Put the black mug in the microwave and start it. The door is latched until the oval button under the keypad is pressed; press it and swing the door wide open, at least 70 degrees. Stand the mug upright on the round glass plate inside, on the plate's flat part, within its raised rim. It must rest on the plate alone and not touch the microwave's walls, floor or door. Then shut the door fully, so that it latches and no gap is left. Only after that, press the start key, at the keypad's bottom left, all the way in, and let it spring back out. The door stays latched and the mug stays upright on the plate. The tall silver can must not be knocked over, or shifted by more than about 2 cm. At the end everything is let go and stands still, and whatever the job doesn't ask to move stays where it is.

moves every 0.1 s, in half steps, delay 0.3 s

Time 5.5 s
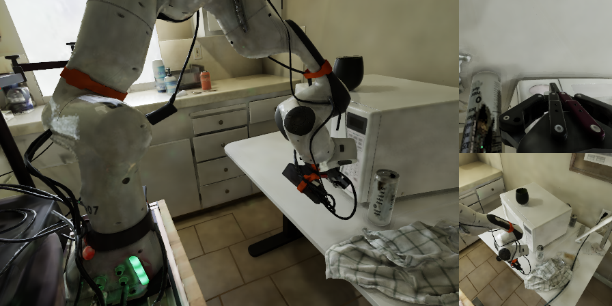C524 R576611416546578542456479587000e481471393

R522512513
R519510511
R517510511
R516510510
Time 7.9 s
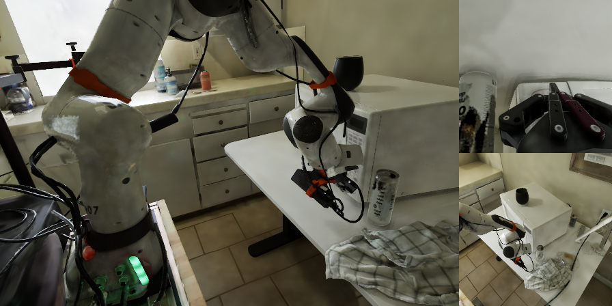C524 R584617420548578540456482588000e485480399

R527496500
R532494501
R535492502
R530494502
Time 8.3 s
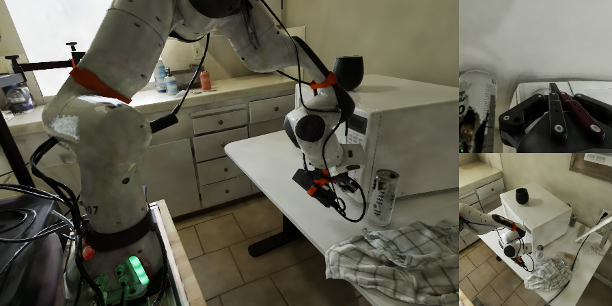C524 R585618420547579539456482588000e486480399

R527494500
R522494500
R521494501
R520494499
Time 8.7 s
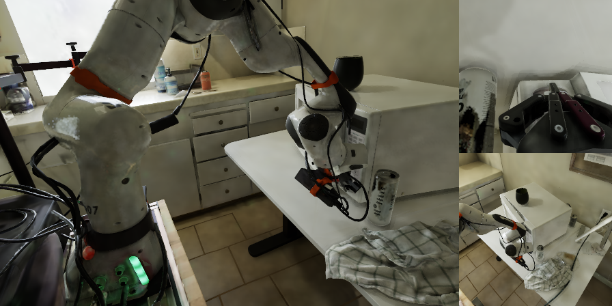C524 R587618420547579539456482588000e487481399

R520494499
R518494500
R513494500
R513492500
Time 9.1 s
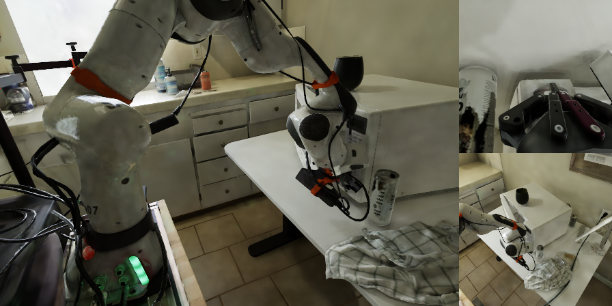C524 R587618420547579540456482588000e487481399

R513492500
R513492500
R513492500
R513492500
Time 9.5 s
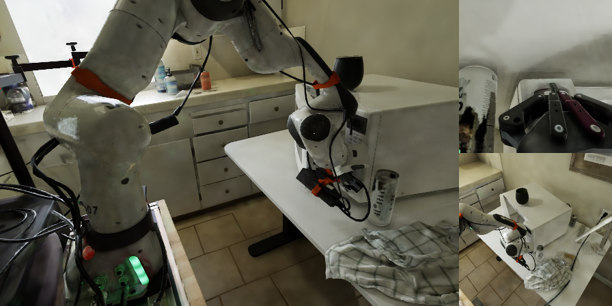C524 R588618420547579540456482588000e487482399

R513492500
R513492500
R513492500
R513492500
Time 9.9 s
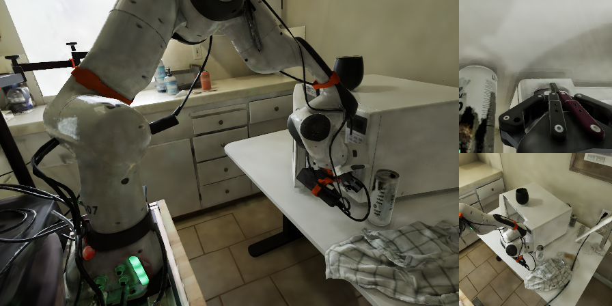C524 R588618420547579540456482588000e487482399

R513492500
R513492500
R485492492
R457490482
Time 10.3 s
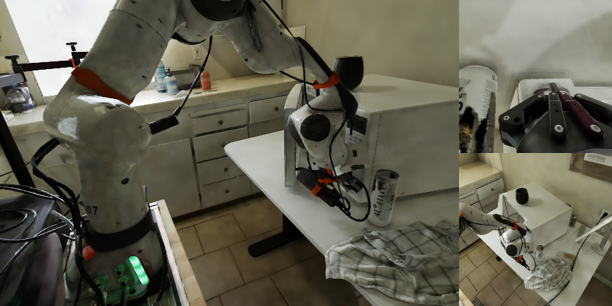C524 R588618420547579540456482588000e487482399

R437460478500502500500
R420428476
R426376484499500503500
R433336492498500505500
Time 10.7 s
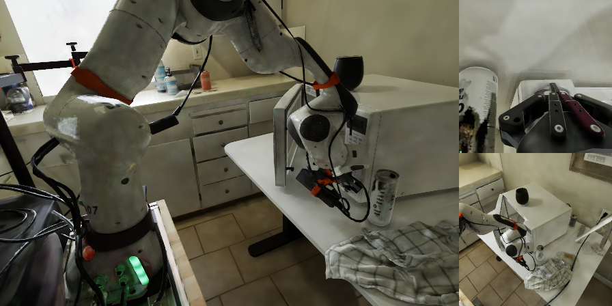C524 R587618420547579539456482588000e487482399

R438366498501498506500
R433364505504498507500
R427368506503498510500
R426360513501500511500
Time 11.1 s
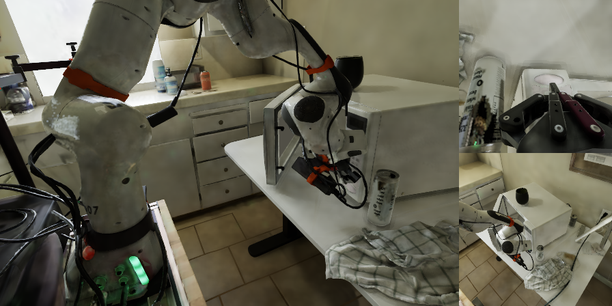C524 R584605417548580536458485590000e481472393

R428350526503500510500
R426348540507500505500
R422360545506502504500
R422408531507500505500
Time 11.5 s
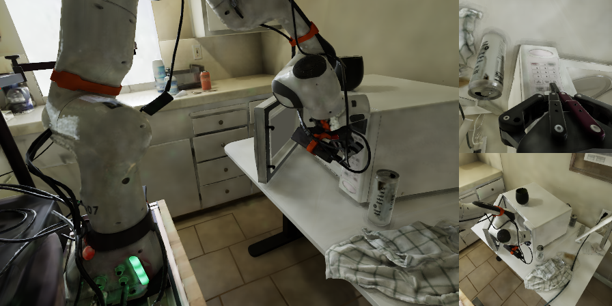C524 R583586417547581534459486590000e473462385

R423424530507502505500
R430460518505500506500
R438458523503502505500
R438474519503500505500
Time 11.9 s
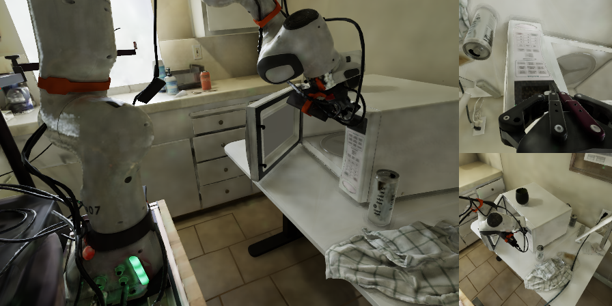C524 R583561425551579535460486591000e462453373

R443458534504502503500
R446472526
R449454537504504500500
R458442553505506497500
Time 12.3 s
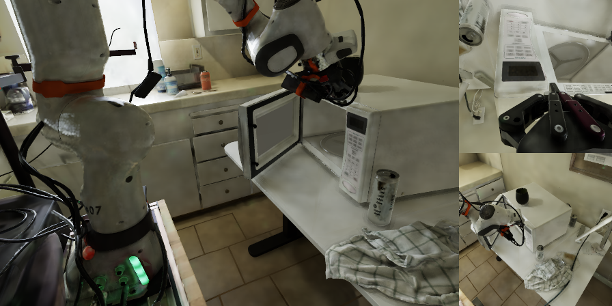C524 R581548431554576536461486591000e457450366

R465430572507508492500
R469454554504508495500
R484464556504510494500
R490490532501508497500
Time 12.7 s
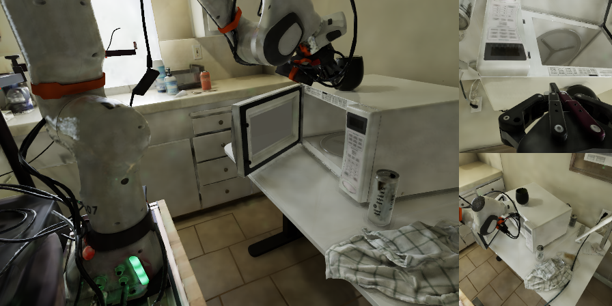C524 R579536441559571537461485591000e455449363

R500484547502510495500
R503498537499510498500
R510498546500512496500
R518500552499514494500
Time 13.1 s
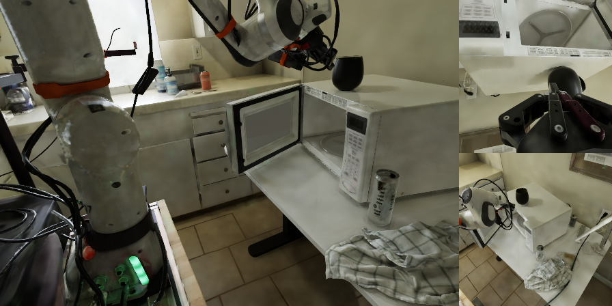C524 R578524451565564540462483591000e454449362

R524496560500516491500
R524502546498514492500
R529500552499514489500
R530500559501516488500
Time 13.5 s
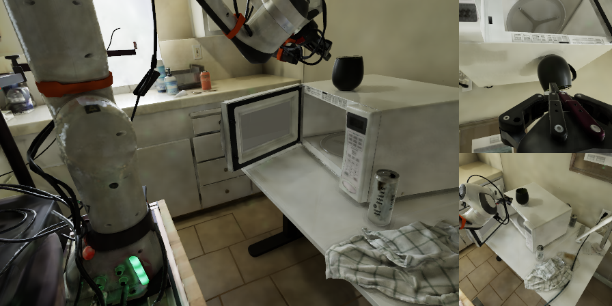C524 R579518461570558541463481591000e456449365

R532498567502516486500
R527502558501514488500
R527504553499514489500
R527508544499514489500
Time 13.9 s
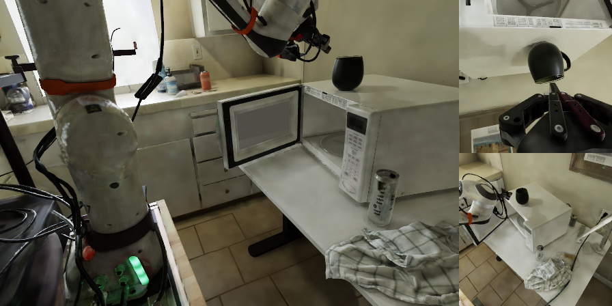C524 R582514468575553540465481591000e460451368

R524510537497512490500
R519514533497512490500
R517516525496510493500
R515518520497510495500
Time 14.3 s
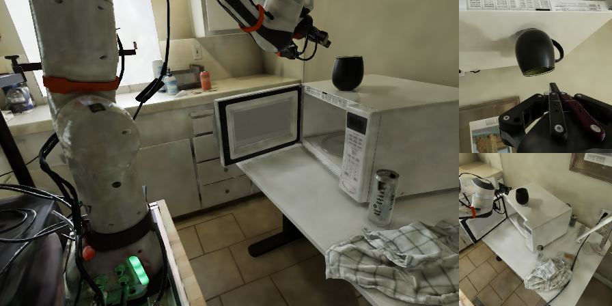C524 R585509479580546539467480592000e464453374

R512518514495510496500
R510520511495510496500
R507520510495510496500
R505522511495508496500
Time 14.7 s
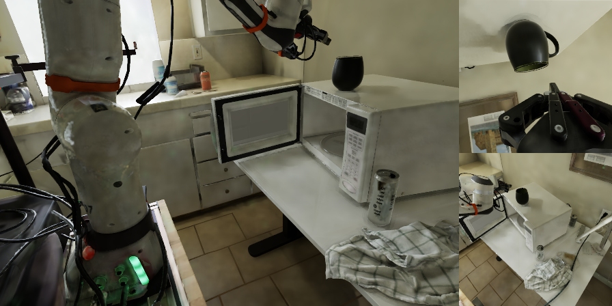C524 R587508484582542538468479592000e466455377

R505522506494508496500
R503524501494508496500
R503526496495508498500
R501528493493508499500
